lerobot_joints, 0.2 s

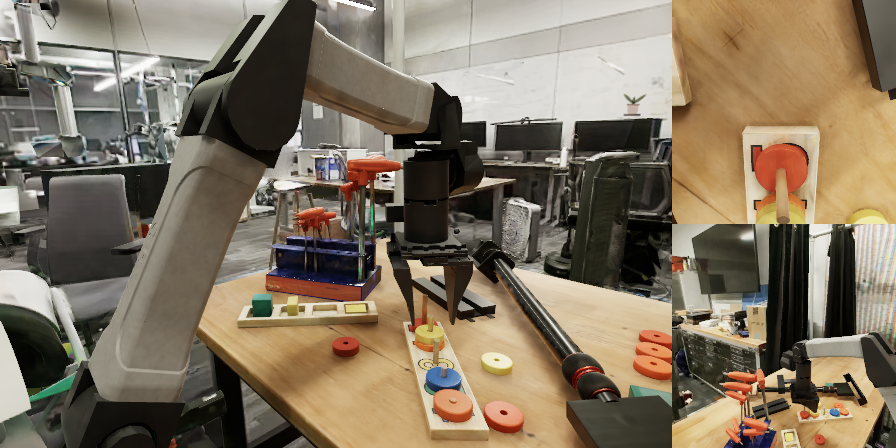R joints 1 118 104 -75 1 -48, 372 -31 54, 2 -1 -100, 74 -67 2, 47. Camera -9 -309 277, 62 76 -22, 77 -64 -3
{"j1.pos": 0.5, "j2.pos": 118.0, "j3.pos": 103.7, "j4.pos": -74.5, "j5.pos": 0.6, "j6.pos": -47.6, "grip.pos": 63}

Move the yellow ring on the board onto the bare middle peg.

{"j1.pos": 0.3, "j2.pos": 119.7, "j3.pos": 102.9, "j4.pos": -74.4, "j5.pos": 0.3, "j6.pos": -47.4, "grip.pos": 63}
